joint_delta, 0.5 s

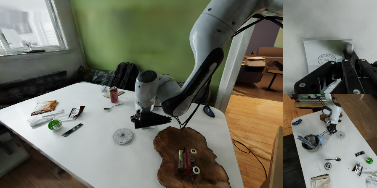R joints 16 48 7 -99 -52 154 94, 644 246 15, 32 -16 -94, 47 88 1, 9. Camera 247 563 447, 71 -57 -43, -63 -77 -2

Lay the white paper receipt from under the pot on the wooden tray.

R506441531466532451493492
